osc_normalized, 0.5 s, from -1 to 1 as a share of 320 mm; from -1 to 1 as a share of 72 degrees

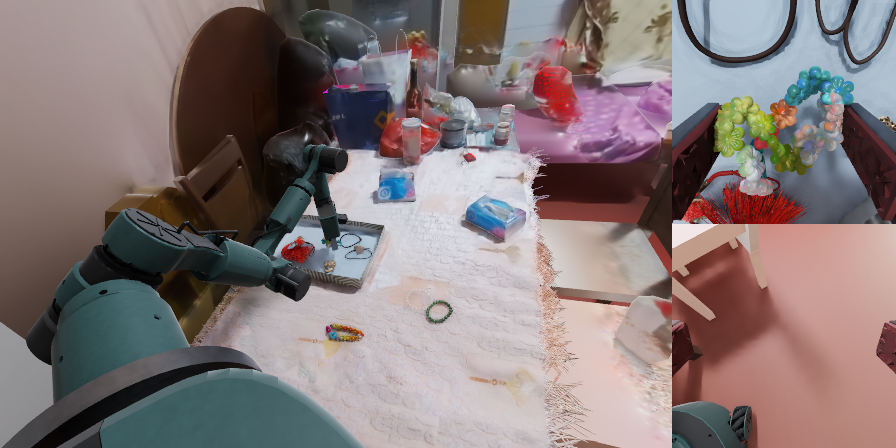R 353 -413 39, 64 1 -77, -1 -100 -3, 86. L 553 661 49, 1 0 -100, -46 -89 -1, 49. Base. Head 52 42. Camera 189 40 668, 42 67 -62, 76 -62 -16

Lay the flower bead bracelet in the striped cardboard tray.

[0.000, 0.000, 0.000, 0.000, 0.000, 0.000, -1.00, -0.001, -0.002, -0.065, 0.000, 0.000, 0.000, 0.80, 0.000, 0.000, 0.000, 0.000, 0.000]
